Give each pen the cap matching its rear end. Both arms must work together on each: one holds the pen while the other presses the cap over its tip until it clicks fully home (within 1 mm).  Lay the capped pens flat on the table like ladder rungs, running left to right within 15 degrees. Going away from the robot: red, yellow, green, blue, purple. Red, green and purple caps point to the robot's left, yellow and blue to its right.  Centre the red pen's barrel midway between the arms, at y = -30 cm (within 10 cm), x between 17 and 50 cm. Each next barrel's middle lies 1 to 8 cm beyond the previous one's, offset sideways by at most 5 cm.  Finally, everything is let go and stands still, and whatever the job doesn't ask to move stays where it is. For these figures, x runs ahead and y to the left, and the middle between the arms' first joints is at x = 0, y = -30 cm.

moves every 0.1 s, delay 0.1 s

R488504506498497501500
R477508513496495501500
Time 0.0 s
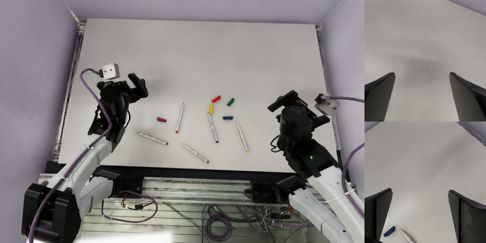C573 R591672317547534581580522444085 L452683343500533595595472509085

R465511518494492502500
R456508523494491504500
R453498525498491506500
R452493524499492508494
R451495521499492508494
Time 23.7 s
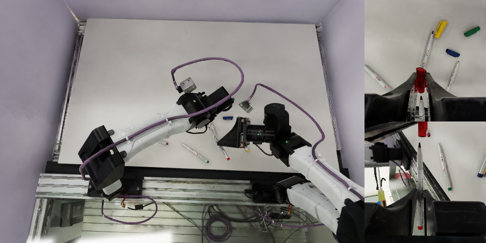C573 R530692291410541516544587525009 L517694312504589545586474545014

R500504503
R501504501
R501504501
R501504501
R501504501
R501504501
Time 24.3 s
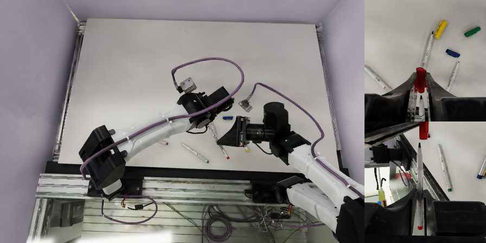C573 R530692291410541516544587524009 L518694313504589545586474545014

R501502501
hold
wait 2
R501501502
R502502504 L500500499
R500501505
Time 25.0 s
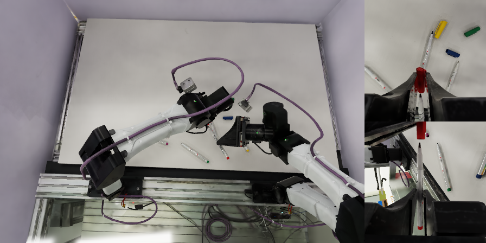C573 R530693291410542516544587523009 L518694313504589545586474544014

R498501505
R495500506
R494500509
R491500515
R489500518
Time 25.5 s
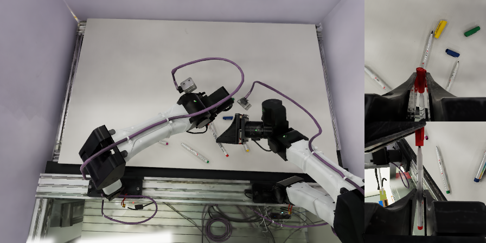C573 R529693294410542515544587523009 L518694313505589545586473544014

R488497525504502500492 L505501492497503500490
R488493530507504501492 L510502484495505499490
R490489534511506501492 L516503474492508498490
R492484536515507502492 L520504467490510497490
R493480541518509502491 L525505460488512495490
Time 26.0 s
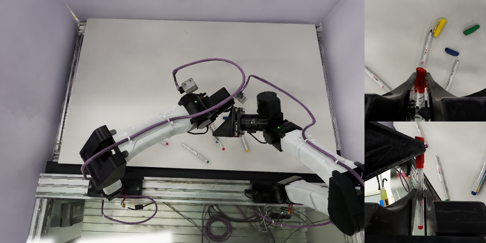C573 R527693299410542514544587522009 L519695312505589545586473544014

R493475547522510503491 L530505452486514494490
R493475546522510503491 L530504453486514494490
R493475544522510503491 L529504454486513494490
R493475544522510503491 L529503454485513493490
R493474544522510503491 L529503454485513493490
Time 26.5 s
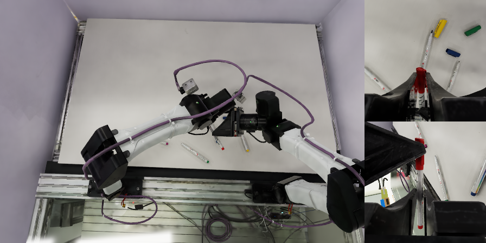C573 R527694300410542513544587521009 L519695312504589545586474543014

R493474544522510503491 L529503454485513493490
R493474544522510503491 L529503454485513493490
R493474544522510503491 L529503454485513493490
R493474544522510503491 L529503454485513492490
R493474544522510503491 L529503454485513492490
R493474544522510503491 L529503454485513492490
R494479534518508502491 L521501465488510494490
R495483526515506502491 L515500474490507495490
R495486520512505502491 L511499480492505496490
R495486520512505502491 L510499481492505496490
R496489516510504502491 L507499486494504497490
R497491512508504501491 L504498490495503498490
R497492509507503501491 L502498493496502498490
R497493507506503501491 L500497496497501498490
R497495505505502501491 L498497498497500499490
R498496503504502501491 L497497500498500499490
R498497501503502501491 L495496503499499499490
R498498499502501500491 L494496505499498500490
R498499498 L494496505
R498499498 L495496503
R499499499 L495496504
R499498499 L496495504
R499498499 L496496504
R499499499 L496495504
L496496503
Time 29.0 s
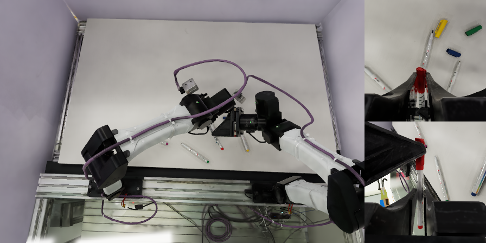C573 R526694300411543514545587521009 L518695312503589545587475543014

L496496503
L497497503
L497498503
L497498503
R500501498 L498498502
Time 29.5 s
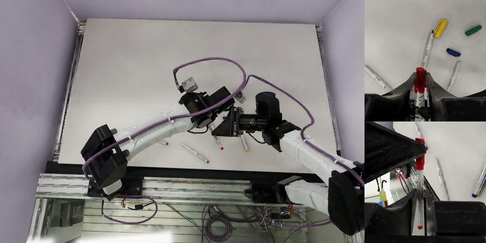C573 R526693300411542516545587523009 L518695312504590544586475544014

R501501498 L498499502
R501501498 L498499502
R501501498 L498499502
R501501498 L498499502
R501501498 L498499502
R501501498 L498499502
R501501498 L498499502
R500501498 L499499502
R500501498 L499499501
R500501498 L499499501
R500500500 L500499499501500500521
R500499502500500500491 L502499497500501500521
R500499502 L502500497500501500519
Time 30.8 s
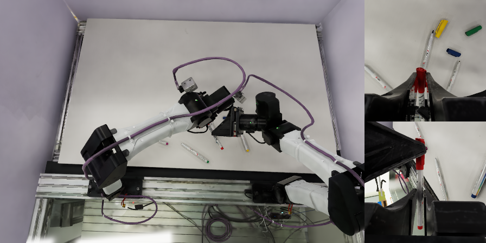C573 R526694300411542515545586523009 L517695313503590544586475545032

R500498503 L504500495
R500498503 L499490498
R500498504 L492481503500501500500
R497500507502500499491 L481478512500499501500
R495501511505498497491 L475477518501499502500
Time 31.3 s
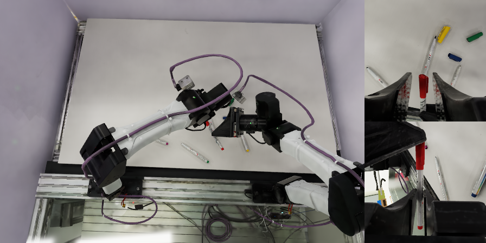C573 R526693299410542515545586524009 L514693316500590544584476548034

R494502512506498497491 L476482516501500503500
R490502517509496495491 L473493514501501505500
R488503521511495493491 L473501513500501506500
R486504524513495492491 L469505515500500506500
R490504521511497493491 L476506510500501505500
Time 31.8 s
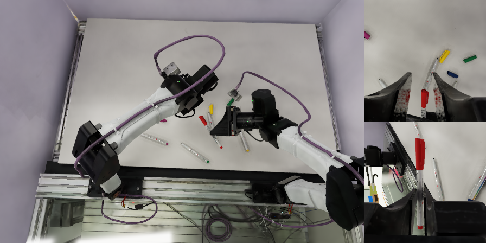C573 R523694302411545512546582535009 L502689326493589545581478554034

R491506520511497492491 L474510508499501506506
R491507521512496491491 L474511508500501506506
R488507524513495491491 L469512512500500507500
R490506521511496492491 L475509510500501505500
R491507520511496492491 L475509510500501505500
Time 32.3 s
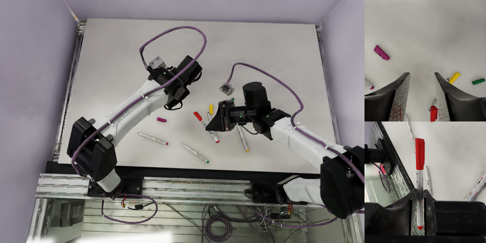C573 R520695306414550510548573549009 L488692333483589543578485561039

R491508520511495491491 L474510508500501506500
R488507523513494491491 L468512509499500507500
R490506520511496492491 L475510507500500505500
R491507519511495492491 L474509506500500505500
R491508519511495491491 L473511505499501506500
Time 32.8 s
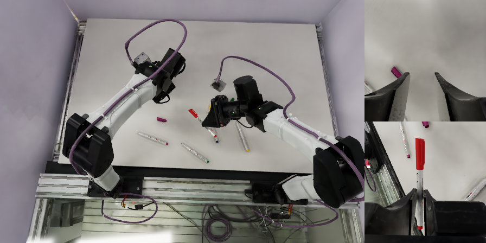C573 R517697309417555508548563561009 L475695338475587541575491566039

R488508522512493491491 L467512505498500506500
R490507519510495492491 L473509505499500505500
R491508517511495492491 L473510503499500505505
R492508517511494491491 L473511502498501506505
R489508519512493491491 L466512501497500506500
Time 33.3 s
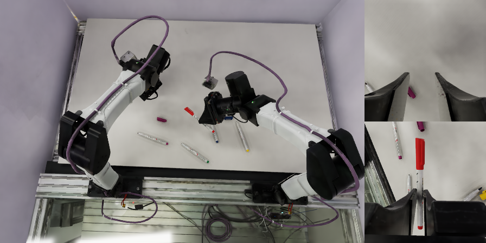C573 R514698313420559506545553571009 L463698340467587538571496570042

R490507519510494492491 L473510501498500505500
R489509519512492491491 L472511501498500506500
R487511520514490489491 L474512500497501506500
R483511523517487488491 L477512499497501505500
R481512523518485487491 L481511499497501504500
